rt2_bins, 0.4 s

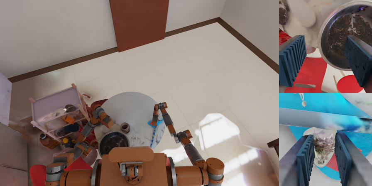R 542 -171 19, -1 0 -100, -98 21 1, 20. L 423 247 259, 0 1 -100, -60 -80 0, 43. Camera -81 -42 1470, 55 1 -83, -3 -100 -2

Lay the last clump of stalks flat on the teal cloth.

0 128 129 128 128 129 128 204 128 128 128 128 128 128 133
